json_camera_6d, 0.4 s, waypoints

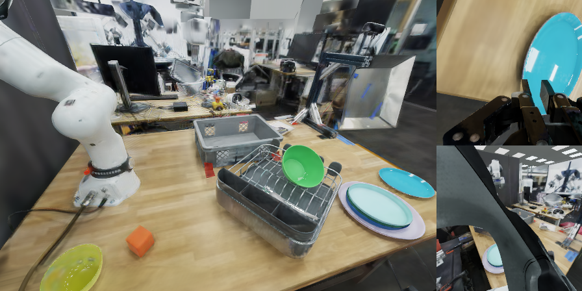R 871 163 658, -46 41 79, -54 -84 12, 18. Camera 536, 2 -84 -55
{"arm": {"position": [0.871, 0.163, 0.658], "rotation": [-0.709, 0.367, -0.602, -0.536, -0.835, 0.122], "gripper": 0.018}}

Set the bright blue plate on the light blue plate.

{"arm": {"position": [0.865, 0.175, 0.677], "rotation": [-0.704, 0.374, -0.604, -0.546, -0.829, 0.122], "gripper": 0.018}}
